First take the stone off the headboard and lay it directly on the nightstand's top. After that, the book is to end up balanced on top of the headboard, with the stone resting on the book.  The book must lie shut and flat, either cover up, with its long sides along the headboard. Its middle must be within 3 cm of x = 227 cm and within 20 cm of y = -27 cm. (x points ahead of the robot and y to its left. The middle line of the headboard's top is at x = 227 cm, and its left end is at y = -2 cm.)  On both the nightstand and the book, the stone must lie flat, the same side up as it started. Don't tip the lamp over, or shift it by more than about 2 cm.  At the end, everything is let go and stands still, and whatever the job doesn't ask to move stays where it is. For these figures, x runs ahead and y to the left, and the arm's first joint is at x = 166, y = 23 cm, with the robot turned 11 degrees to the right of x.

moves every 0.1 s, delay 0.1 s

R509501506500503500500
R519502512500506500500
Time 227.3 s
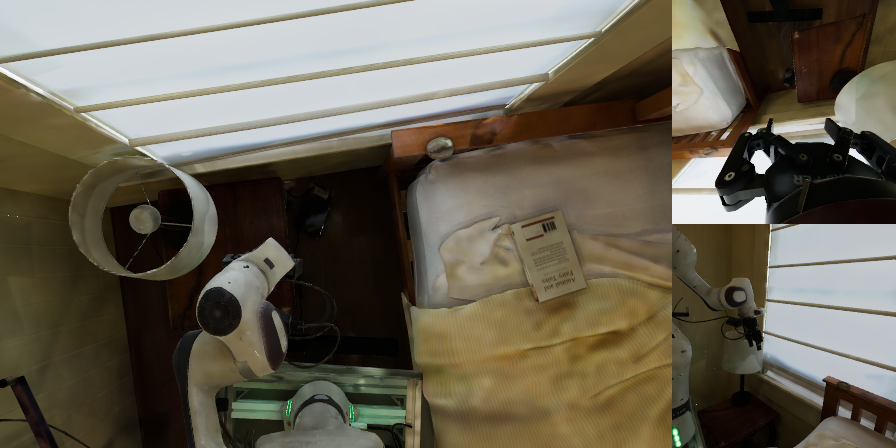C588 R467784241510597522401509505088e489682118

R531502520501510501500
R539503528501513501500
R537502529501512500500
R537503530501513500500
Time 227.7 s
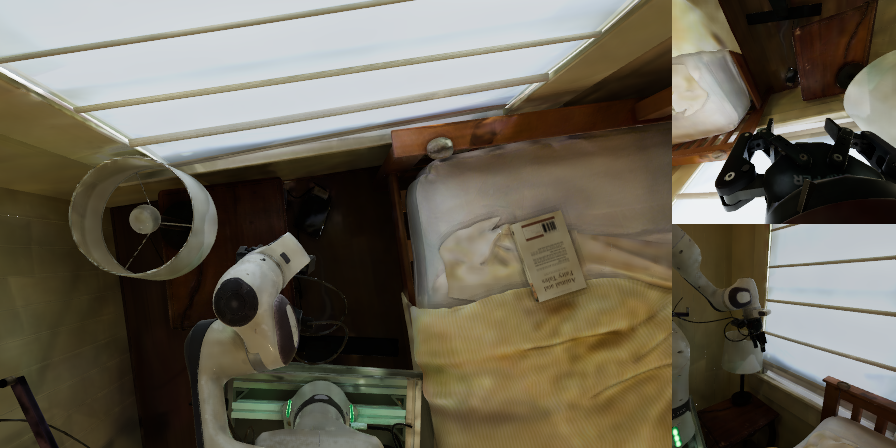C588 R475785245511597521401508514088e487681121

R537503532501513500500
R539503533502514500500
R541503534502515500494
R542504534502515500494
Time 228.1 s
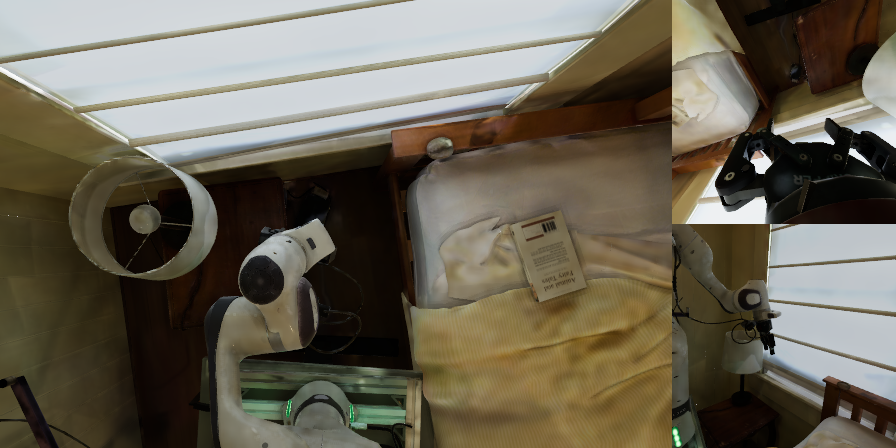C588 R486786253513597520404507527088e486679129

R542504534501515501495
R542504535501515501500
R543504535501515501500
R543504535501514500500
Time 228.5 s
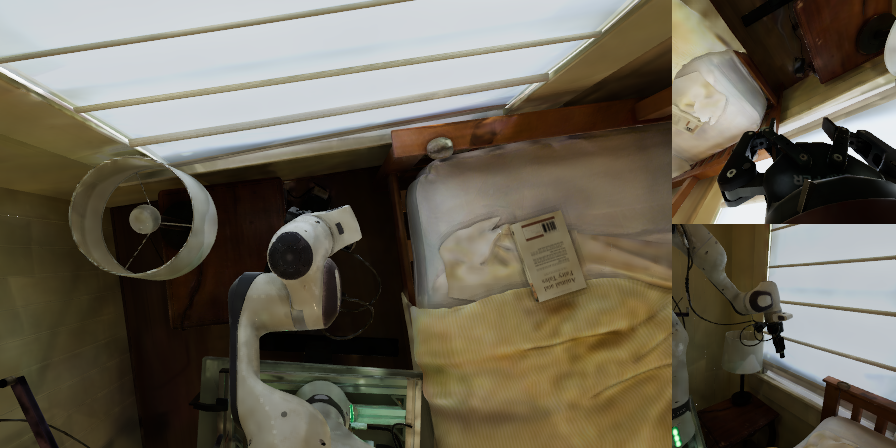C588 R498787261514597519409506541082e487677139

R543505535502514500500
R543505536502514500500
R542505535502515500500
R543505535501515500495
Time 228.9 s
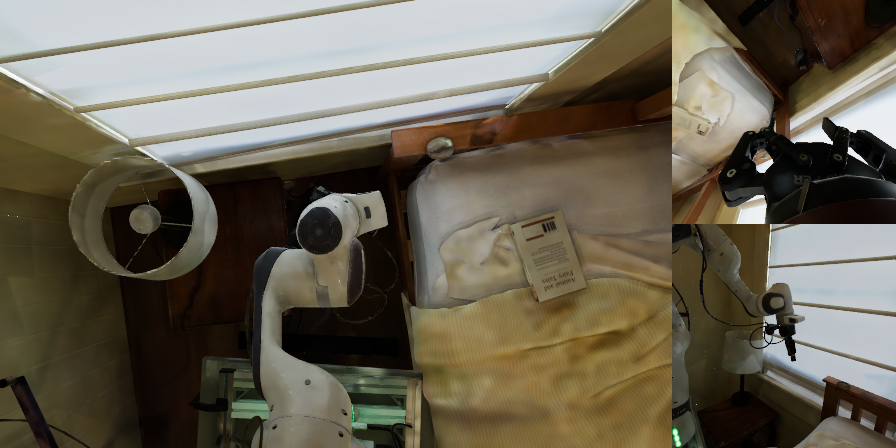C588 R510788269516597518415505553082e490677149

R543505535501515500495
R543505535501515500500
R544505535501515500500
R544505534501515500500
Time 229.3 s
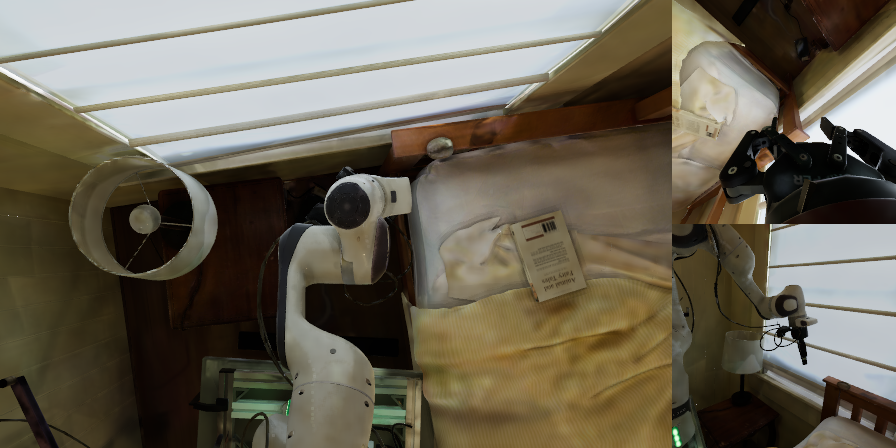C588 R522789278518597517424503565077e495678159

R544504533500515500500
R544504532500515501500
R545504532499515501500
R545504531499515500500
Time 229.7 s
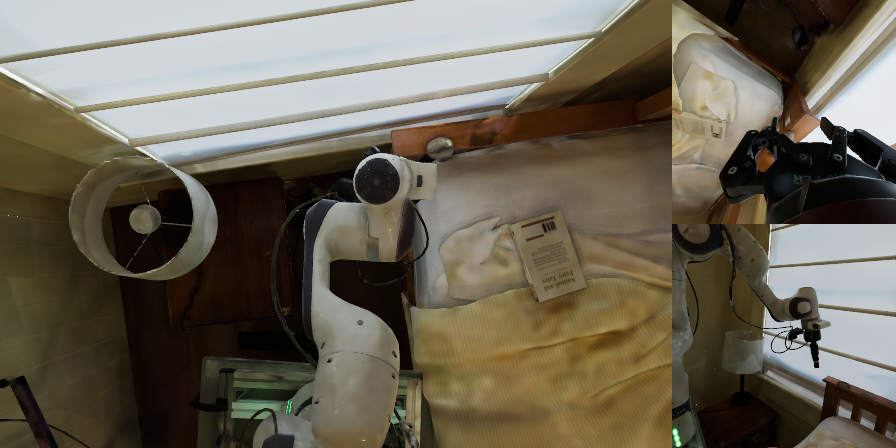C588 R535790287519597516435500576077e501681170

R543504530499514500495
R538504527499513500495
R532504523499511500495
R527503519499509499500
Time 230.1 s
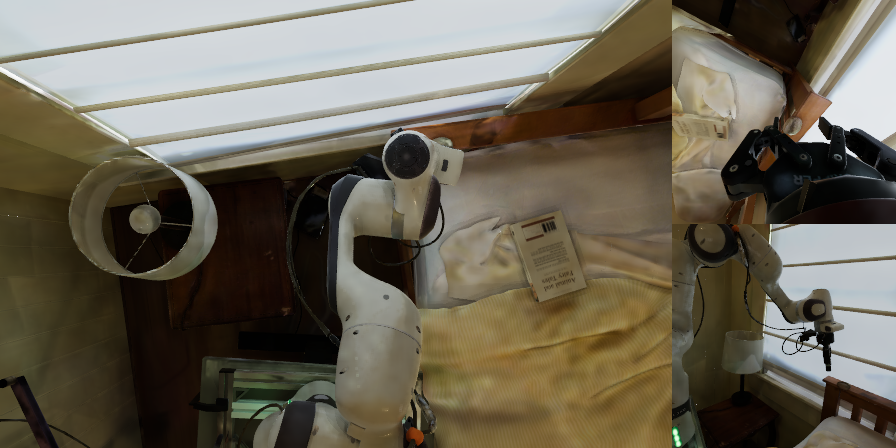C588 R545791294519597514444499583071e506684177

R521502514499507499500
R517501511499506499500
R515500508499505499500
R514500507499505499500
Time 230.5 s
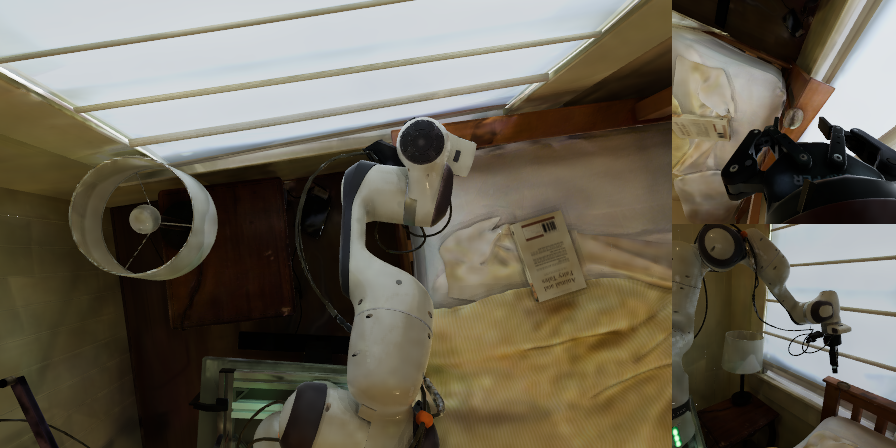C588 R550792299520597513450499586071e509686182

R514500506498505498500
R514500505498504498500
R513500505498504499500
R512500505499504499500
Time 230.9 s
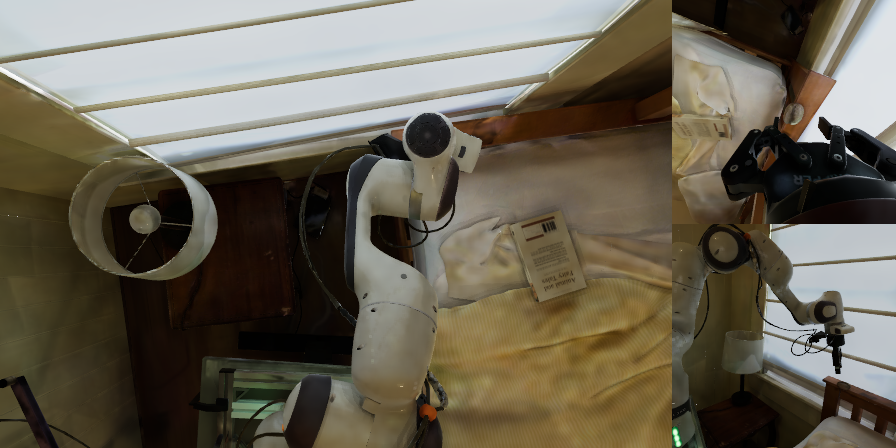C588 R553792301520597512453499588071e510688184

R510500503499503499500
R507500502
R505500500
R504500499
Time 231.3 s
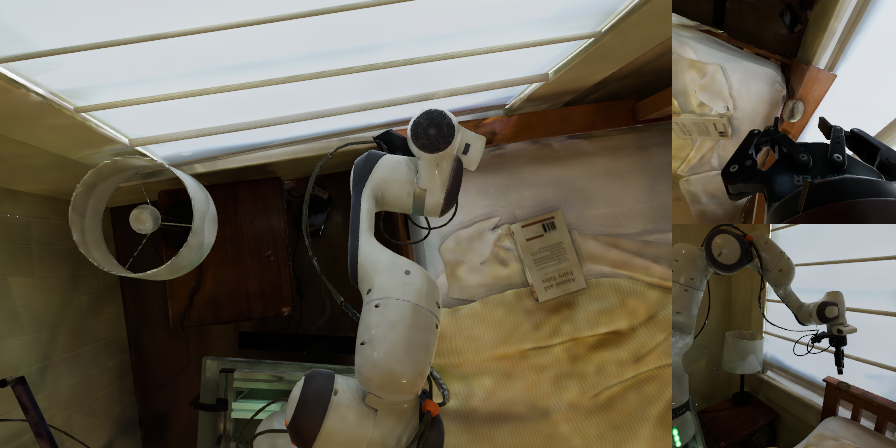C588 R555792302520597512454499589071e511689186

R504500499
R504500498
R504499499
R503500499
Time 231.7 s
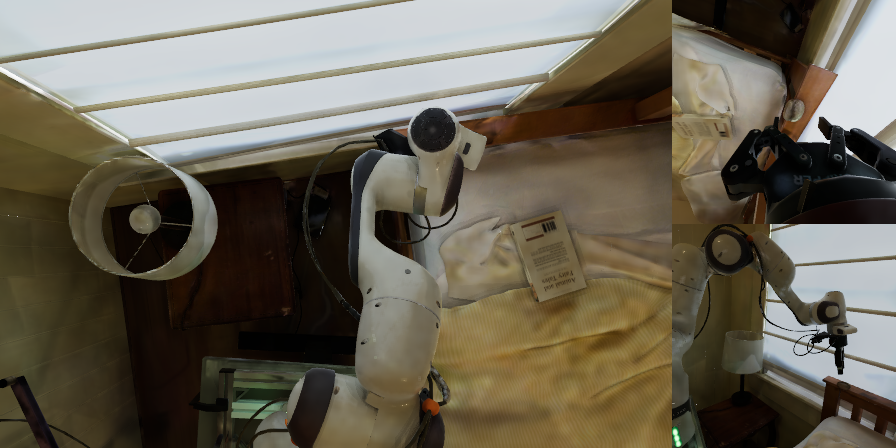C588 R555792302521597511455499589071e511689186

hold
hold
hold
hold
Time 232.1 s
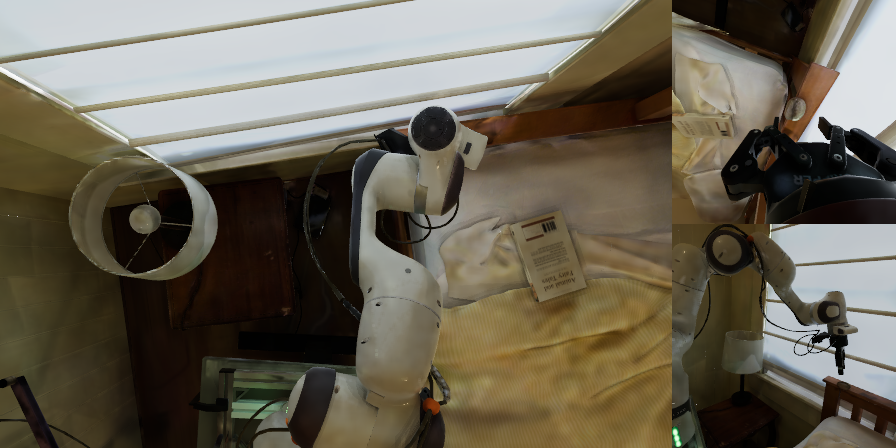C588 R556793301521597510455500590071e512690187

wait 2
R502511502
R504522503
R504521504
R505525506
R505524508
R505522509
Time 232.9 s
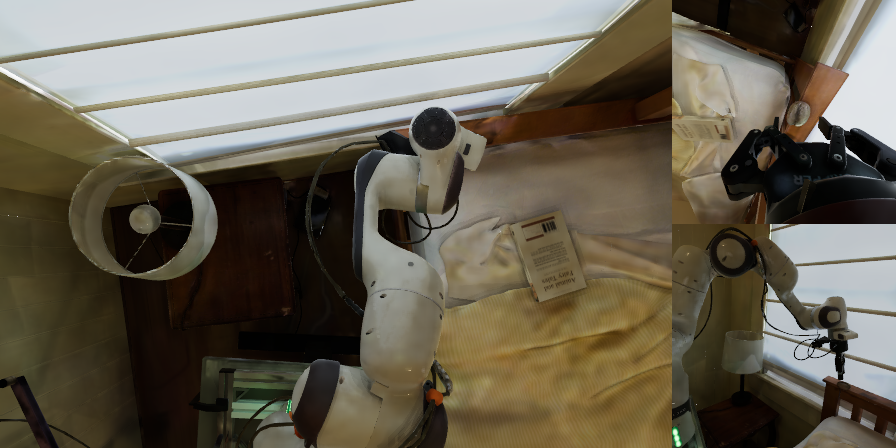C588 R557799301521597508456502590071e513691189

R504516508
R503513508
R503511508
R503510507
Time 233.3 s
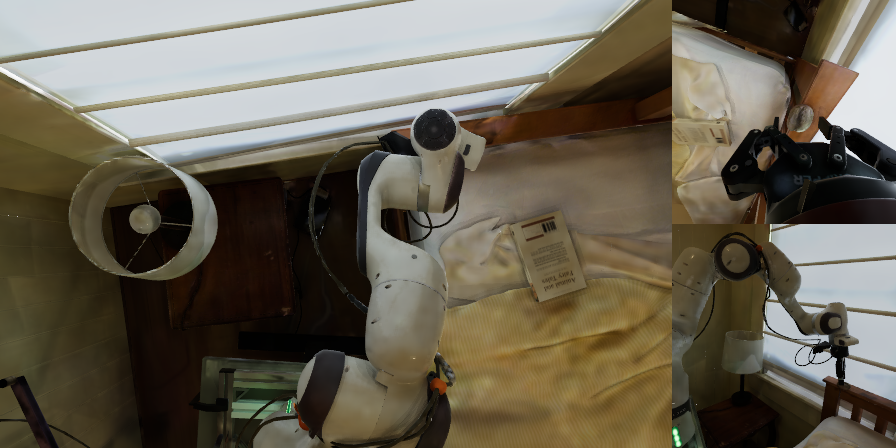C588 R558804302521597508456502590071e514693191

R503510507
R502510507
R502510507
R502510507
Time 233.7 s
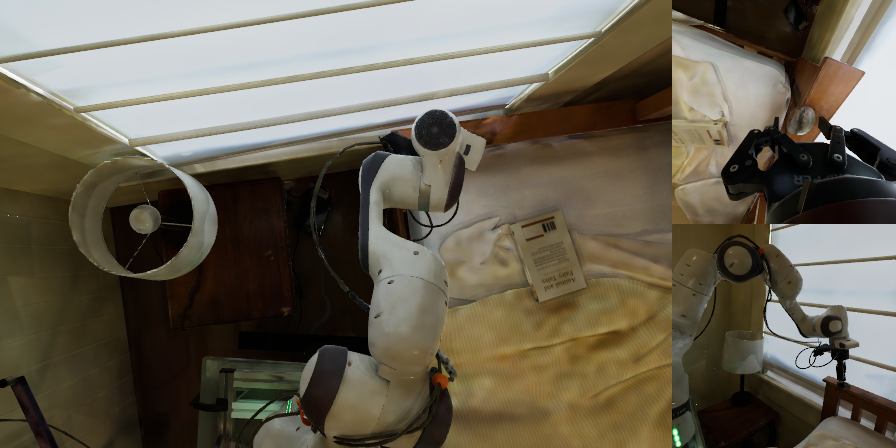C588 R559807302521597508456502590071e515694193

R501507506
R501504506
R500502506
R500500505
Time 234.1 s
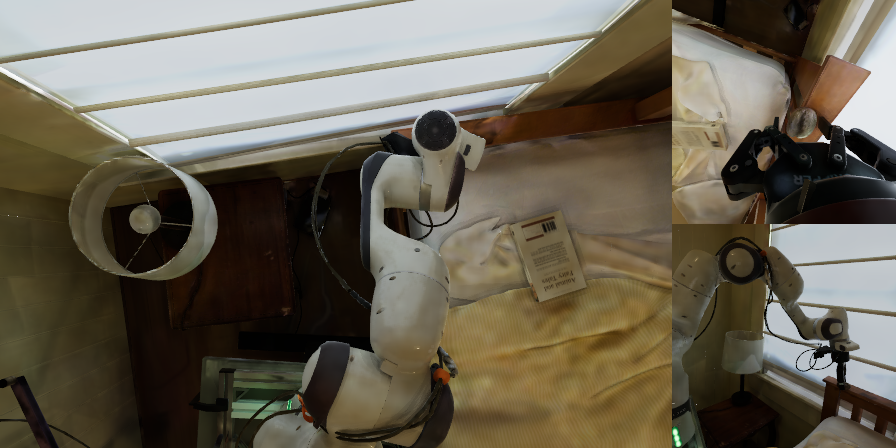C588 R560809303521597508456502590071e516695194

R500500505
R500500505
R499501503
R499501502
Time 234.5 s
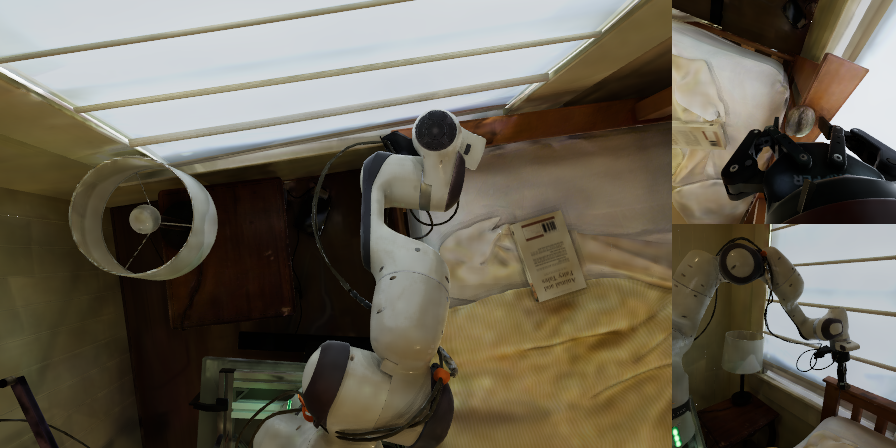C588 R560809304521597510455501590071e516695194

hold
hold
hold
hold
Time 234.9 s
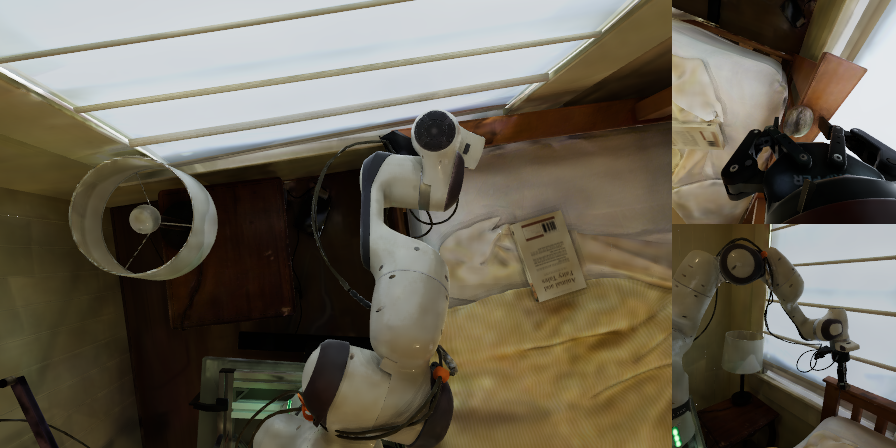C588 R559809304521597511455500589071e516696194

R500500498
R499500498
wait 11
R500499499500500500460
R500499499500500500460
R500499499500500500460
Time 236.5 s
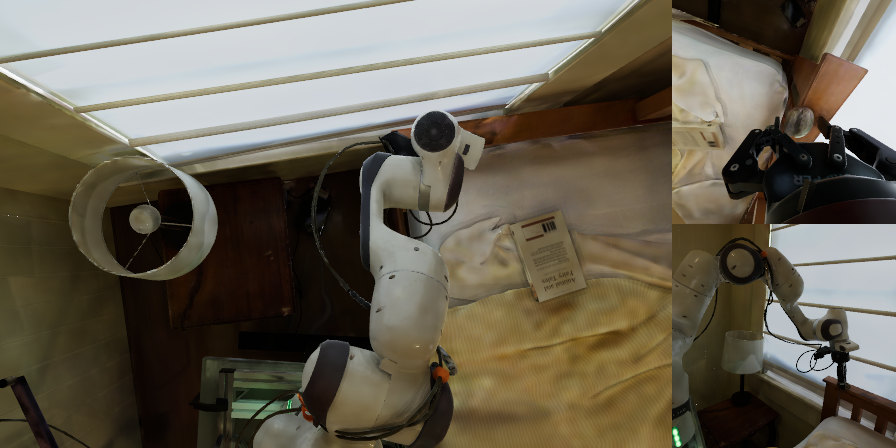C588 R559809304521597511455500589064e515696194

R500500499500500500460
R500500500500500500460
R500500500500500500460
R501500500500500500460
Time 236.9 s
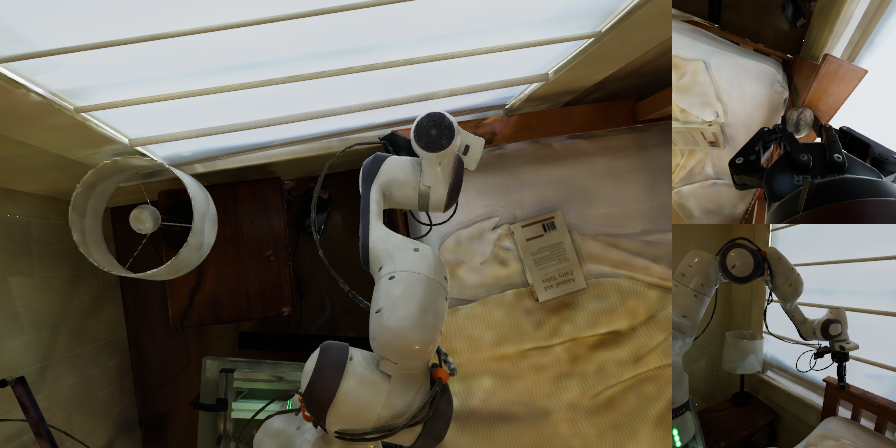C588 R559809304521597511455500589049e515695194

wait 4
R498494498
R496487495
R487477488
R479470480499498500490
R468472473499494500490
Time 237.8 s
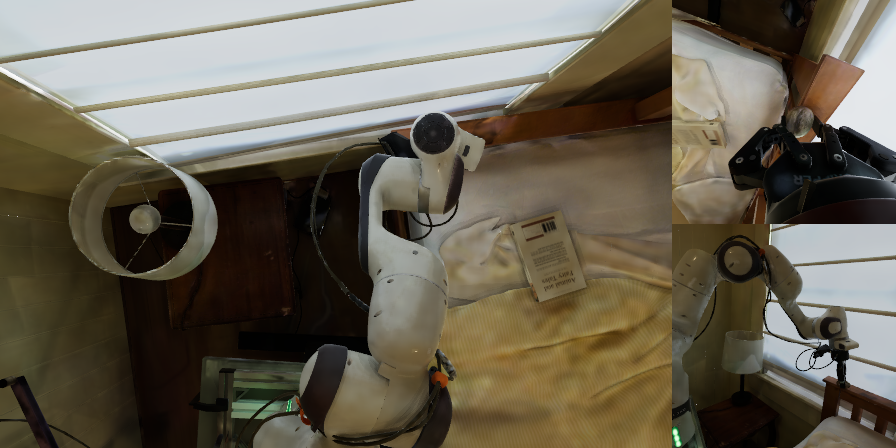C588 R559806303522597511455500589049e514694192

R459477467498490501490
R462485469498489501490
R460495469499486501490
R459503472499482502490
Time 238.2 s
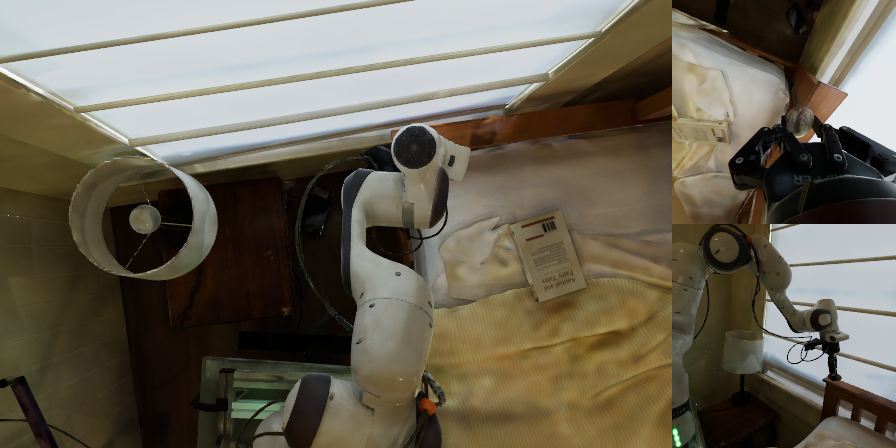C588 R550800296522597512449501586049e509687184

R461507475500482502490
R459509476500480502490
R458509476500479502490
R460508478500480502490
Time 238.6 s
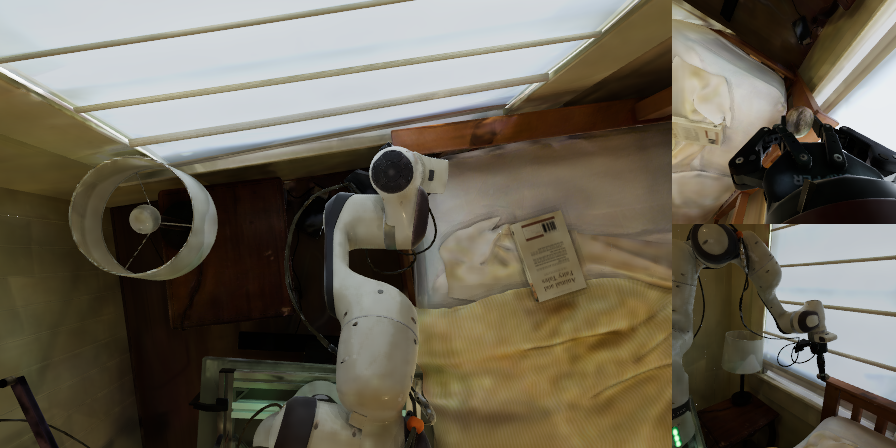C588 R539803289520597515435502576049e506684178

R459508478500480502490
R458509478501480502490
R461509480501482502490
R461513481501484502490
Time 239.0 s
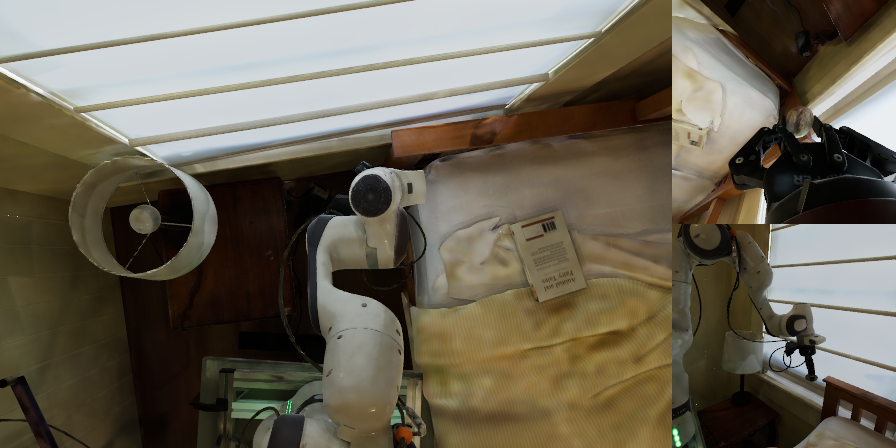C588 R528808282516597518422502562049e502682173

R462517483500485502490
R464519485500486501490
R465524488501488501490
R467527490501490501490
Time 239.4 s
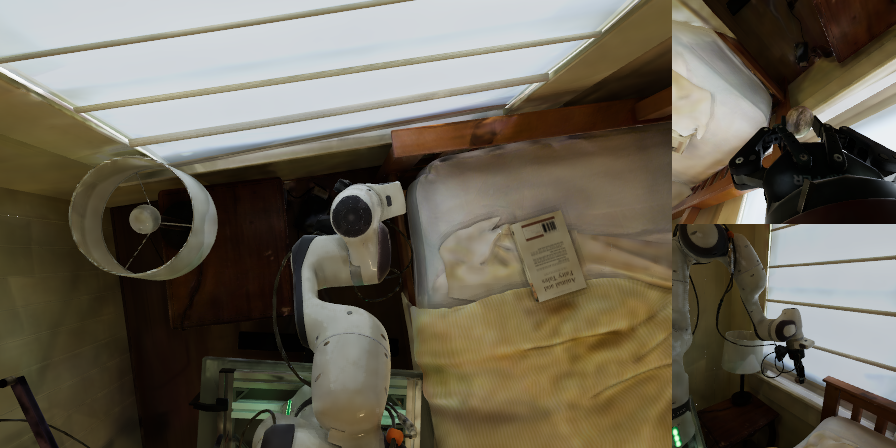C588 R517814276513597520414501551049e500681171

R468531492501491500490
R476525498501494501490
R476528500501495501490
R476530501501496501490
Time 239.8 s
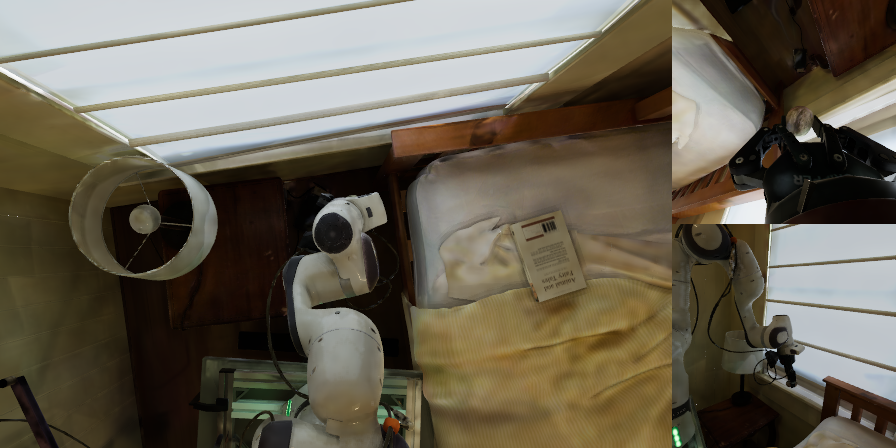C588 R508822270511597521410501543049e500682174

R473535500500496501490
R477529502500497501490
R477531502500496501490
R476532502501496501490
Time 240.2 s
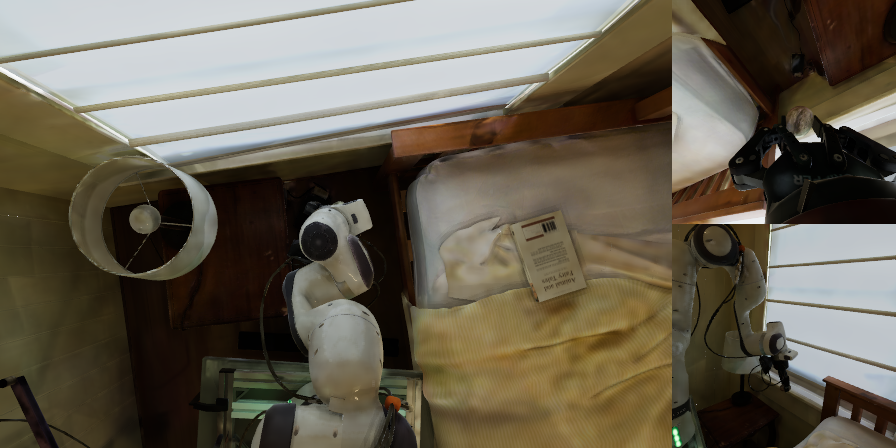C588 R501831267510597521408501539049e501684179

R474536501501496500490
R479531503500497500490
R479532505500497500490
R478534508501496500490
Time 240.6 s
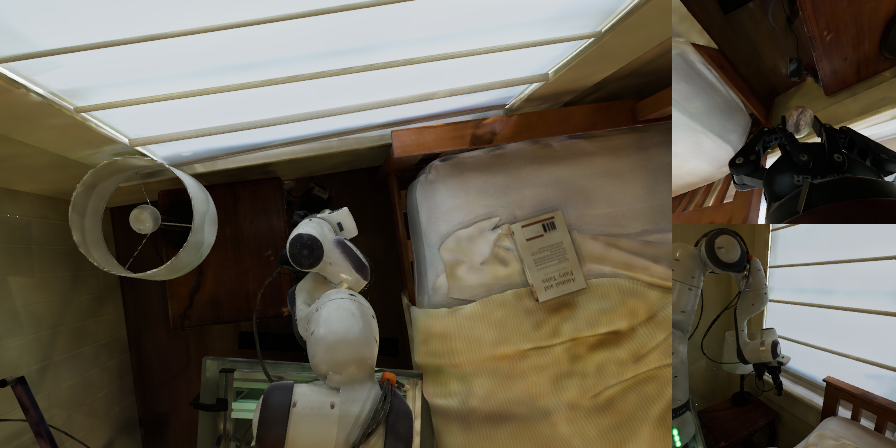C588 R492840262508597521406500534049e499688187

R476537507501495500490
R481533509501496499490
R481535509500496499490
R479537509501496499490
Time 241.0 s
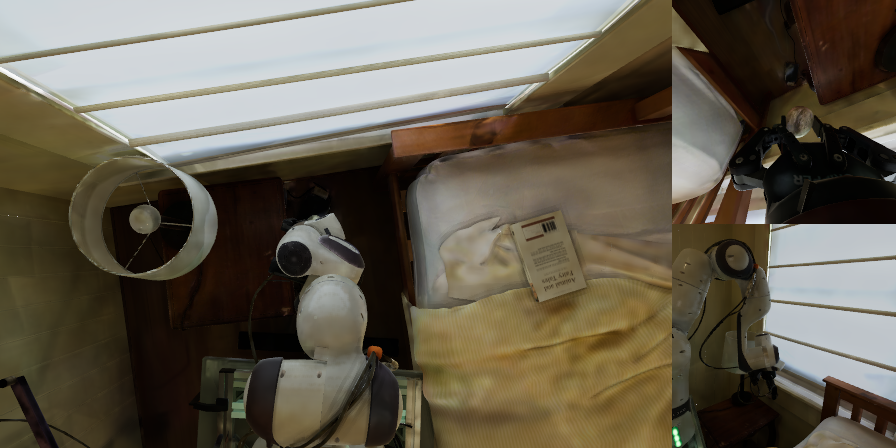C588 R486848260506597522405500530049e496692193

R476540508501496499490
R482535510501497499490
R480537511501496498490
R479539511502495499490
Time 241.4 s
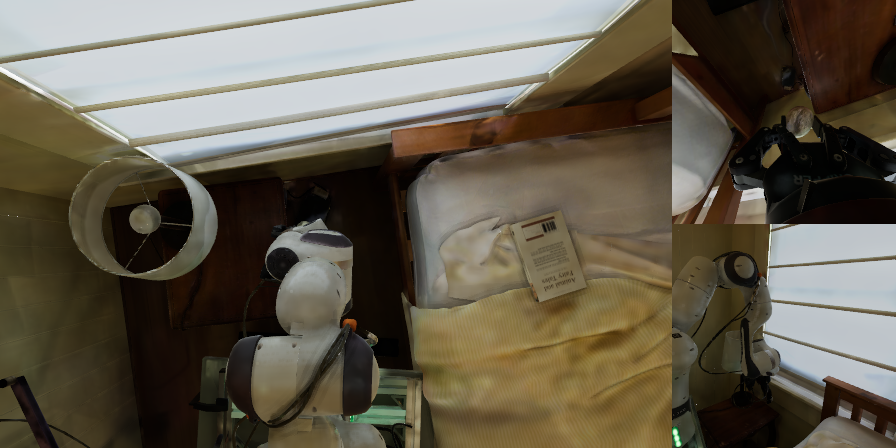C588 R479856256505598521404500527049e488698201

R475542510502495499490
R480536513502497499490
R479538513502497499490
R477539511503496499490
